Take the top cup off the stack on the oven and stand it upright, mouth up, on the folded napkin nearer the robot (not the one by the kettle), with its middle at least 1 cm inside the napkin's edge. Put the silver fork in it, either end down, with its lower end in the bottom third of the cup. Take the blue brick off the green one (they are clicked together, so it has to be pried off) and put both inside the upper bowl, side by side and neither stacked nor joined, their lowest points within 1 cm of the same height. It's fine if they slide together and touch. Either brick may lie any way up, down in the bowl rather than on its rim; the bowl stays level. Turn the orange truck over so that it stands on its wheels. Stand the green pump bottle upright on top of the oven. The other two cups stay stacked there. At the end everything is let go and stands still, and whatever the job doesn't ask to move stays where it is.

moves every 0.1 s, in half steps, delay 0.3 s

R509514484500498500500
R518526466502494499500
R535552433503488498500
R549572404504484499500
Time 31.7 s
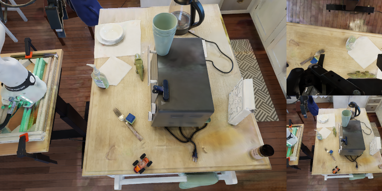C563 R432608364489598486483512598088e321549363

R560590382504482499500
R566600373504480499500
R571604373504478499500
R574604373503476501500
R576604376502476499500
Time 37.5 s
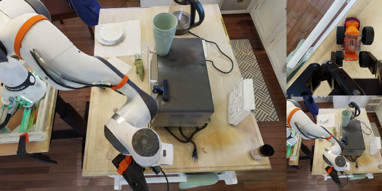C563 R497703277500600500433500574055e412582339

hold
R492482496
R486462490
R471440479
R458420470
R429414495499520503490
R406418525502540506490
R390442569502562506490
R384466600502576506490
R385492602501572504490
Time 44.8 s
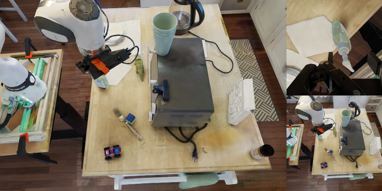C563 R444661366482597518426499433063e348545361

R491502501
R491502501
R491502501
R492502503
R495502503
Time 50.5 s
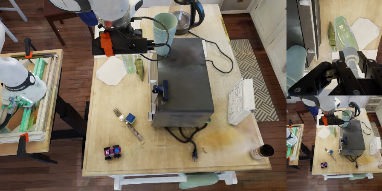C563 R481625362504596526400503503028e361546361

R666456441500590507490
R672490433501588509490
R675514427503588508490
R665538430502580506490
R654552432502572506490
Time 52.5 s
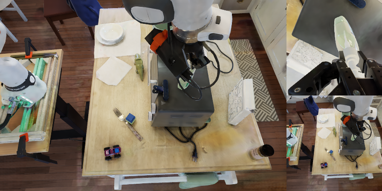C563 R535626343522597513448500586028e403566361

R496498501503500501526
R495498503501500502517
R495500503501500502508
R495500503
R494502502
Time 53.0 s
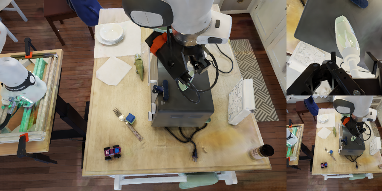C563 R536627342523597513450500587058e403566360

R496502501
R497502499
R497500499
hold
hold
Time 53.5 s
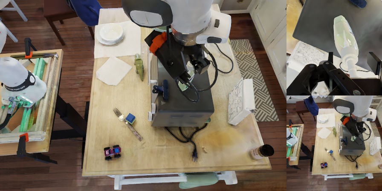C563 R535627343523597513450500587062e403566360

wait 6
R498476497
R496450493
R492410491
R488378486
R445406479497514502500
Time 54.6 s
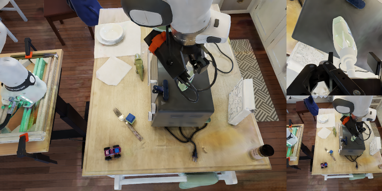C563 R534626343522597514450499587062e402565360

R407446473496526505500
R366506470497538509500
R338546471497544514500
R331582474499550513500
R330604477498552511500
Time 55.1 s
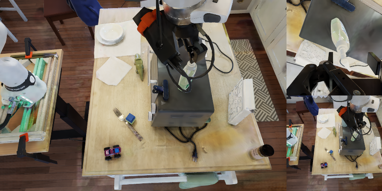C563 R527610340521597512457498590062e396561359

R349630476498554508500
R369648477498554508500
R399664476498552508500
R426674475497550507500
R447678471496550508500
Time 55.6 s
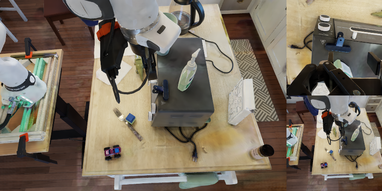C563 R500624334513599506488495599062e376550360

R457678469496550508500
R467676465496550508500
R473678460494550509500
R479670459496548508500
R482664459496546508500
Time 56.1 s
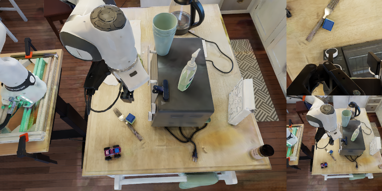C563 R485656331507600504521495598062e373549359

R491634465498538504500
R498606468497532502500
R508562476497520499500
R513530479498512497500
R516508484499508496500
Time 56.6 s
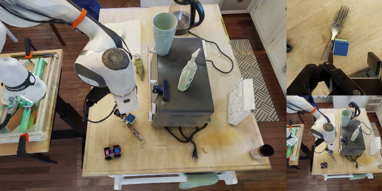C563 R477686326499600501546500589062e385554359

R519500485498506494500
R519498485498504494500
R519498485498504494500
R514500488
R510502491
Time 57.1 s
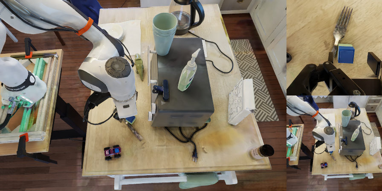C563 R477692325498600500551501586062e389556359

R507504496
R504504499
R503504501
R501504502
hold
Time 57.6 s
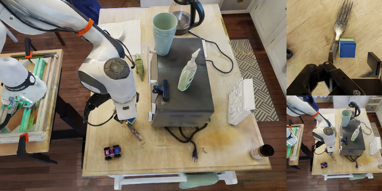C563 R478691323500600500553500585062e389556359

hold
hold
hold
hold
R500518500500502500500
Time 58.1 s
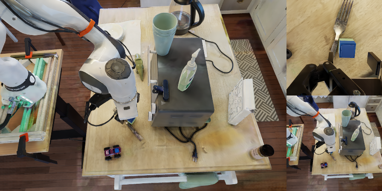C563 R479692323500600499553501585062e390557359

R500538500500506500500
R500552500500506500500
R500560500501506502500
R499556503
R503548505
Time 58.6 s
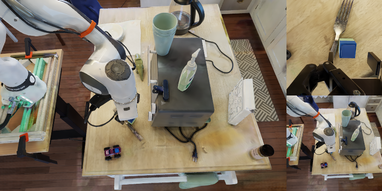C563 R479694323500600500554500584062e391557359

R506530506
R506516506
R505504504
R503500505
R503500505
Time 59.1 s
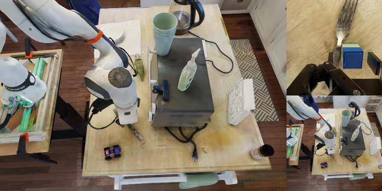C563 R478703323499600499555501583062e397561360

R501500504
R501500504502500499460
R500500500502502499460
R499500498502502499460
R499498498500500500460
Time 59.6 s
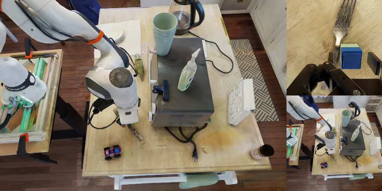C563 R479703323499600499555501583061e397561360

R498498501500500500460
R499498503500500500469
R499498503500500500469
R498498501500500500469
hold
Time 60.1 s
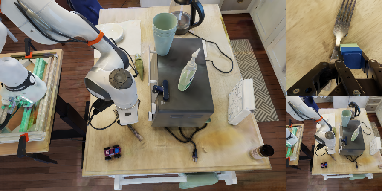C563 R479703323500600500556500583032e397561359

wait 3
R498474501
R498452501
R477426523514494495490
R453406544528486491490
R416416576549478484490
R390430598565472478490
R373452612573466472490
R368468616574464470490
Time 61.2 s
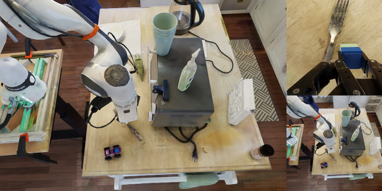C563 R479695326504600507553492585032e391558358

R375486616572466471490
R385496612569468470490
R398508603563472472490
R410516595560474474490
R435534565544482483490
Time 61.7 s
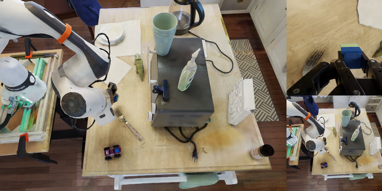C563 R459688346513584552530446579032e377551354

R459552540528488491490
R481562518515494497490
R492564510509498499490
R501560504506500501490
R504556499
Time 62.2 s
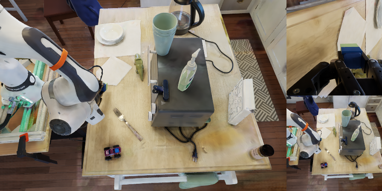C563 R445692359515563576511423562032e379552350

R506554491
R504552485
R503550479
R503550476
R499548469
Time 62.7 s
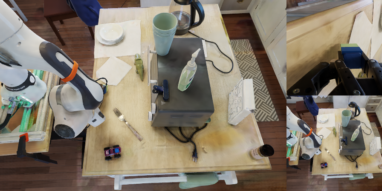C563 R444701361514561578510421560032e387557348

R499550462
R496552455
R493556447495500503490
R488558443493500504490
R486560440493498507490
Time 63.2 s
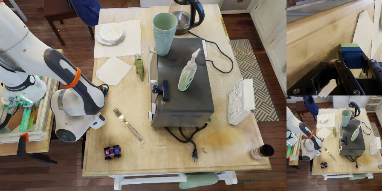C563 R444702360515559580509419558032e390559346

R482564437493498507490
R479566437491496508490
R476568436491496508490
R475568445492494510490
R475560456492494510490
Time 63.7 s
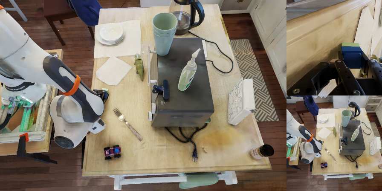C563 R445702355518557580509418556032e391560343

R475560459490494509490
R474560462490494509490
R474560465490496509490
R474560465490496509490
R474560465490496509490
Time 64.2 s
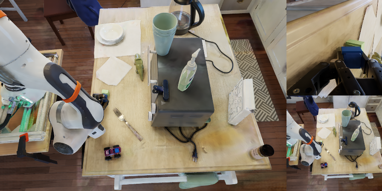C563 R445704351518556581509417556032e392562341

R474560465490496509490
R474560465490496509490
R480542475494498506490
R490524485500500500490
R492490481
R495458479
R496418501492488498490
R490382524484474494490
R488368571473458489490
R482368613467448486490
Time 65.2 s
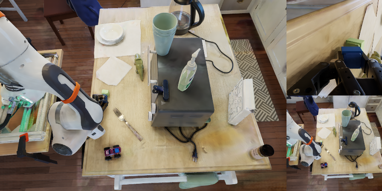C563 R446702350519557580507418556032e390561342

R478398653460442484490
R474434669454440482490
R470470674453442481490
R470492670453444481490
R471504662455444480490
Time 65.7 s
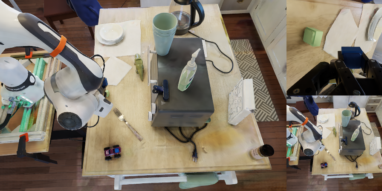C563 R448681365504566575479428566032e374550354

R477508655455444480490
R485508653457444479490
R490506654458444477490
R497504656458446477490
R505502658460446476490
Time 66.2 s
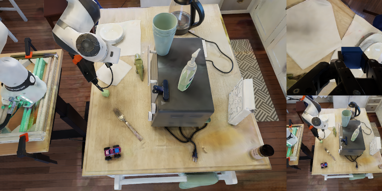C563 R446679400490584553443451567032e362546366

R511506664460446476490
R516514667461444478490
R519536668461444478490
R523556670464446479490
R525584645470456484490
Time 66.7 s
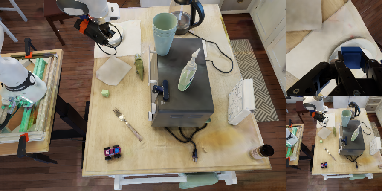C563 R443678430490596525415479548032e362547374

R524604621477466487490
R524614575486480493490
R524614542492492498490
R523596516
R523576506
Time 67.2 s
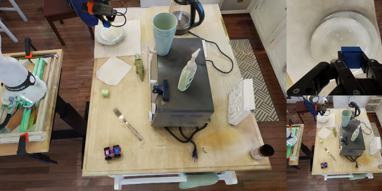C563 R443686456499600503402499520032e377552383

R519558507
R513548508
R510536508
R507526507
R508518504
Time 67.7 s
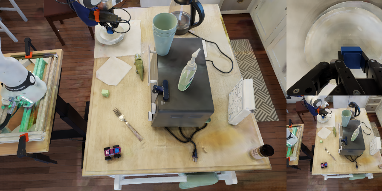C563 R445700459498600501402498517032e388559389

R509514503497500495490
R509512503497500495514
R508514502497500495514
R505512504496502498514
R502510503497502499508
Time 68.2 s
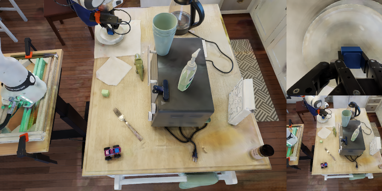C563 R445702459498600501401498517032e390561390

R504506502
hold
hold
hold
R498498497
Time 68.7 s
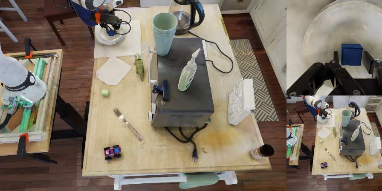C563 R446704460500600500402500518046e390562391

R496498498
R496498498
R496498498
R496498498
R496498498
R496498498
R496498498
R496498498
R497498499
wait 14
R499474498
R499450498
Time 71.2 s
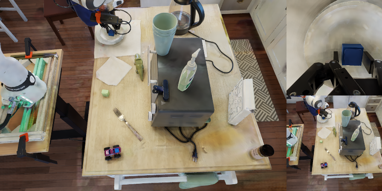C563 R446704460499600500402500518046e390562391

R500410486502506499500
R499382474502510499500
R495396421503532501500
R489422370503550501500
R484452330503566501500
R482470309503574501500
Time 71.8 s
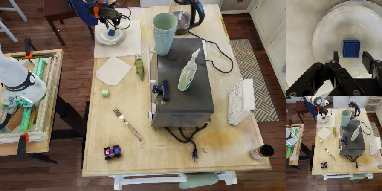C563 R448693458500600499402501522046e385557387

R483480306502578499500
R483484311503580498500
R485492317504580495500
R487498320506580494500
R490510324504582492504
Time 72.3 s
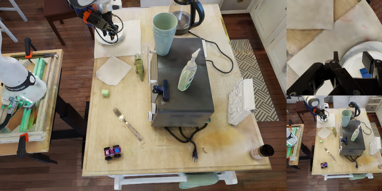C563 R447684428498600498419500559046e369549377

R494520326504582492500
R496530329504580492505
R497538331504580492500
R500540339504576492500
R500542346503574493500
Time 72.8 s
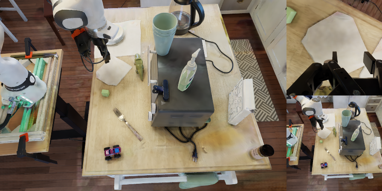C563 R446685393497600497458501591050e360546370

R504536377503560493500
R507532403501548494500
R511524444501528494500
R511518473499516496500
R512512489499506496500
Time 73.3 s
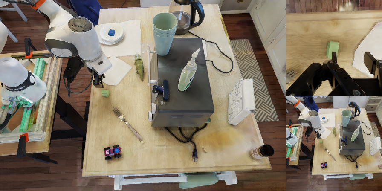C563 R444691364498600500502500600051e360546365

R511510495499504496500
R513508494
R514508495
R509508496
R507506496
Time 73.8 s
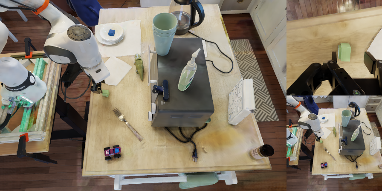C563 R444693359498600500511500599051e362546364

R502504496
hold
hold
hold
R502498503
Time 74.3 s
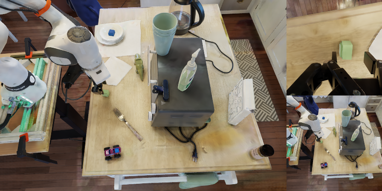C563 R445694358500600500513500599051e363546364

R502498503
hold
hold
hold
hold
R501518497500502500500
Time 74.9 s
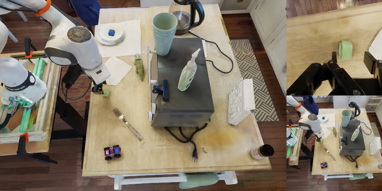C563 R445694358500600500512500599051e364546364

R502540496500504500500
R501556494500506500500
R499566496500506500500
R498564497
R497558499
R499538498
R500522500
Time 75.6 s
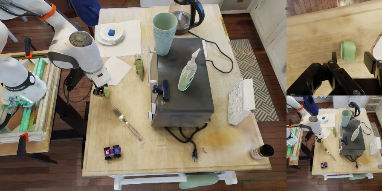C563 R446700358501600500514500599051e369548363

R502510499
R503504501
hold
hold
R500504500501502502460
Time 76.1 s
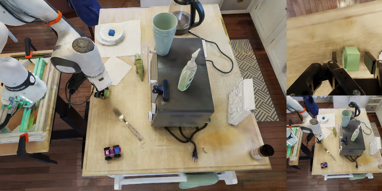C563 R445706358500600500515500599051e376550363

R500504500501500502460
R500502500501500502460
R500502500501500502461
R500500500500500500471
R497500499500500500477
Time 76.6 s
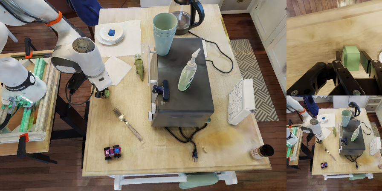C563 R446706358500600500515500599034e376550363

R497500499500500500477
R497500499500500500477
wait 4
R498478501
R498454504
R497426536500482500490
R495402568501466502490
R492398614500444500490
R489404645500428500490
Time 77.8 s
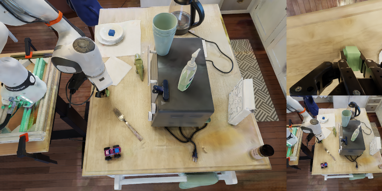C563 R446705358500600500515500599024e375549363

R485416664500420500490
R483426668500416500490
R485438667501414502490
R489448666502414503490
R490460668502414503490
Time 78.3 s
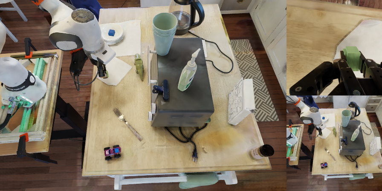C563 R446691379500600499478501598024e362546368

R491468670502414503490
R492484674502414503490
R493496676502412506490
R496506676500414507490
R499512674499414506490
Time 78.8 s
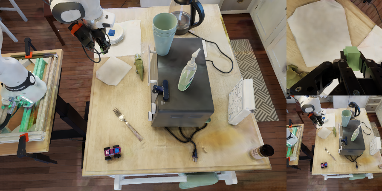C563 R444683410502600499431502572024e358546372

R506532645499426506490
R507548618498440504490
R510564573498462504490
R512570543498478504490
R512562525500486500490
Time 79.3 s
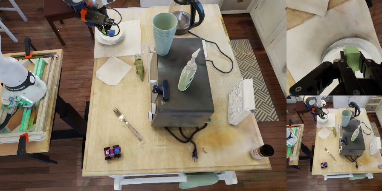C563 R442684441501600501405501530024e368549379

R513552520500492500490
R514542517501494497490
R514534517
R514532517
R511532517
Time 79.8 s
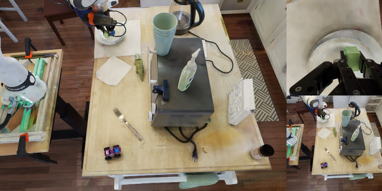C563 R442695447498600500402498519024e379554384

R507524514
R508516512
R506510508
R503506505
R503506505499498498515
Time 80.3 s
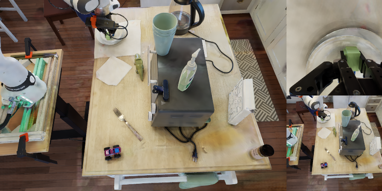C563 R443701449499600500402499518024e384556386

R503504505499498498515
R502504503499500498515
R505502504499500498509
R505498504
R505496504
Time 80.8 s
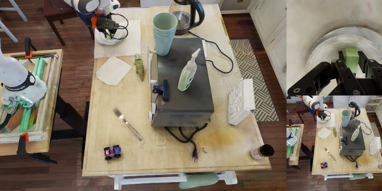C563 R443702449499600500401499517034e384557387

R502496503
hold
hold
hold
hold
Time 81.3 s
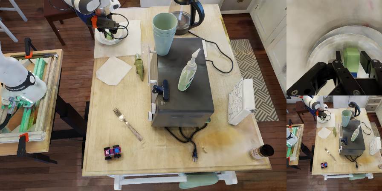C563 R443702450500600500401500517039e384557387

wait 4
R499474498
R499448498
R503404493
R502366489500502500500
R518340466501506502500
R534330443502510499500
R550330423502514499500
R557338413502516499500
